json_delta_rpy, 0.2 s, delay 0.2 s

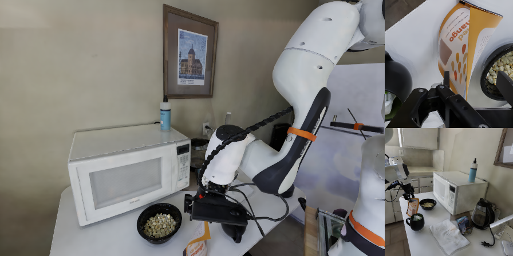R 419 187 167, 24 -9 -97, 78 61 14, 63. Camera 210 545 606, 57 -77 -29, -80 -60 4

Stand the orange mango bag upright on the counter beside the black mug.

{"arm": {"position": {"x": -6.2, "y": 2.5, "z": 34.1}, "rotation": {"roll": 0.3, "pitch": 0.2, "yaw": 0.3}, "grip": 1.00}}
